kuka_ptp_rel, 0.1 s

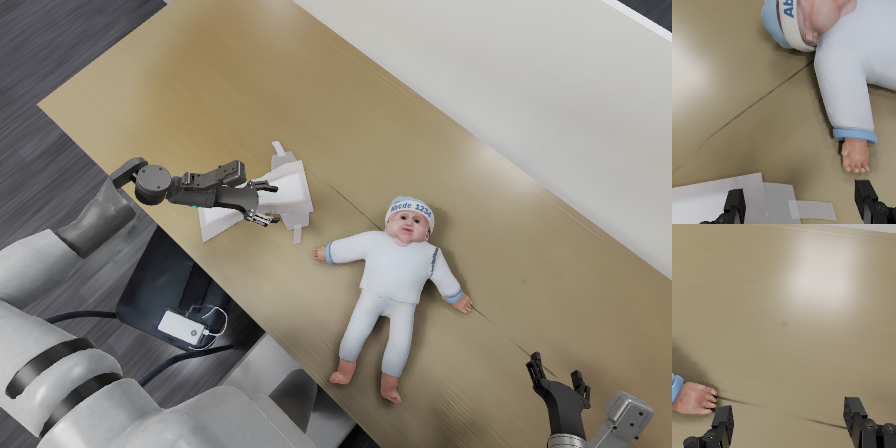R joints -5 17 22 -115 -9 55 49, 470 -314 231, 78 25 -58, 30 -96 -2, 72. L joints 45 56 -27 -103 -42 10 -47, 352 343 170, 60 -61 -52, -67 -73 9, 72. Camera 246 53 937, 21 18 -96, 67 -74 0

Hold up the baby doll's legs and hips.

L: PTP_REL {A1 0.19, A2 5.07, A3 4.34, A4 2.24, A5 -3.62, A6 -2.21, A7 3.14}
